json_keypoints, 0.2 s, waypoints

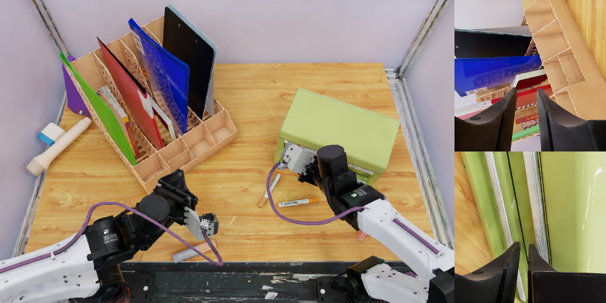R 305 -229 124, 79 14 -59, 59 -42 69, 12. L 219 128 195, 79 -49 -36, -36 10 -93, 22. Camera -167 7 972, 51 1 -86, 2 -100 -1
{"right": {"points": [209.9, -246.2, 195.1, 295.9, -222.3, 113.3, 314.6, -235.7, 135.3]}, "left": {"points": [123.5, 186.9, 237.6, 211.1, 129.8, 175.1, 226.3, 125.8, 214.4]}}

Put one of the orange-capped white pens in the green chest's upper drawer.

{"right": {"points": [187.6, -243.8, 186.1, 247.4, -214.7, 82.8, 286.3, -231.8, 113.9]}, "left": {"points": [122.9, 187.9, 239.3, 210.8, 129.9, 178.3, 225.6, 126.4, 216.9]}}
